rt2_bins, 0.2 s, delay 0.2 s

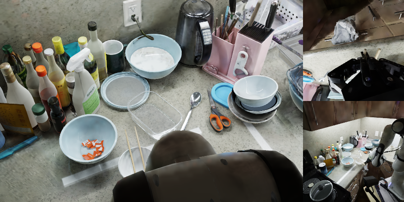R 384 152 66, 43 17 -89, -38 93 -1, 5. Camera -60 75 1017, 63 10 -77, 16 -99 0

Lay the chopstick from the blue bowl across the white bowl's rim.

0 128 128 128 128 128 128 186
